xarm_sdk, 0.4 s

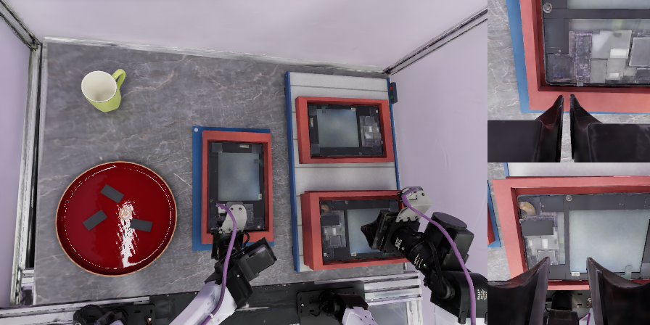R 241 -323 226, 48 1 -87, 1 -100 0, 39. L 218 36 60, 52 3 -85, 2 -100 -2, 4. Camera 307 171 900, 13 -23 -96, -1 -97 23
right.set_servo_cartesian([240.8, -322.6, 226.2, -179.9, -29.0, 0.4])
right.set_gripper_position(396)
left.set_servo_cartesian([217.7, 36.4, 59.7, -178.7, -31.3, 0.3])
left.set_gripper_position(44)

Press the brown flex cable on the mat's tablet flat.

right.set_servo_cartesian([240.5, -322.6, 226.1, -179.9, -28.9, 0.4])
right.set_gripper_position(402)
left.set_servo_cartesian([250.4, 33.8, 51.7, -179.0, -31.9, 0.0])
left.set_gripper_position(35)
